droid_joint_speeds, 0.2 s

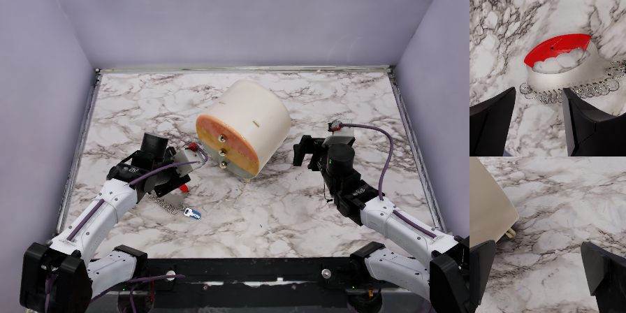R joints 27 60 26 16 20 16, 325 -187 156, 95 12 -30, 7 -98 -17, 91. L joints -20 64 42 -34 3 44, 261 234 105, 51 -23 -83, -80 -47 -37, 53. Camera -164 38 965, 49 0 -87, -1 -100 0

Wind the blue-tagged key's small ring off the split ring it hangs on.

[0.00, 0.00, 0.00, 0.00, 0.00, 0.00, 0.00, -0.07, 0.22, 0.21, -0.38, 0.08, 0.56, 0.47]
